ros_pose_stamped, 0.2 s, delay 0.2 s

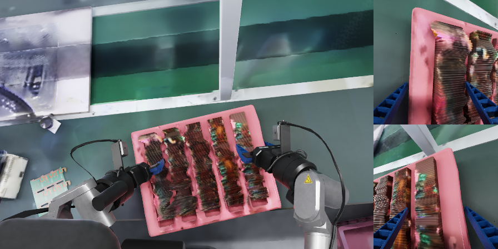R 371 -316 66, 55 46 -69, 18 -88 -44, 101. L 304 14 54, 49 -26 -83, 23 -88 41, 101. Camera 155 -200 987, 30 10 -95, 2 -100 -9
right_pose: {position: {x: 0.3708, y: -0.3155, z: 0.0661}, orientation: {x: -0.920, y: -0.018, z: -0.306, w: 0.243}}
right_gripper: {position: 0.1010}
left_pose: {position: {x: 0.3043, y: 0.0140, z: 0.0542}, orientation: {x: 0.943, y: 0.166, z: 0.228, w: 0.179}}
left_gripper: {position: 0.1010}

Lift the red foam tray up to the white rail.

right_pose: {position: {x: 0.3692, y: -0.2746, z: 0.0690}, orientation: {x: -0.915, y: -0.015, z: -0.308, w: 0.260}}
left_pose: {position: {x: 0.3158, y: 0.0221, z: 0.0670}, orientation: {x: 0.939, y: 0.153, z: 0.230, w: 0.206}}
